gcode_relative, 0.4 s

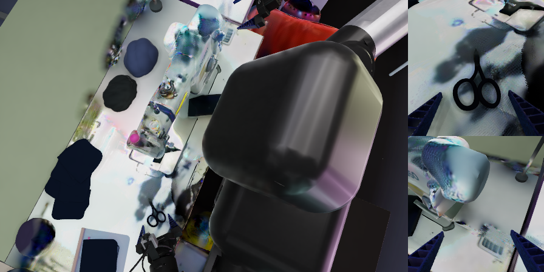R 246 -520 198, 71 38 -60, 49 -87 2, 103. L 234 291 13, 58 -54 -60, -69 -73 0, 103. Camera 133 57 899, 7 -16 -98, -92 -39 0

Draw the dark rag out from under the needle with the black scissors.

T2 G91 G1 X-0.9 Y0.7 Z-5.4
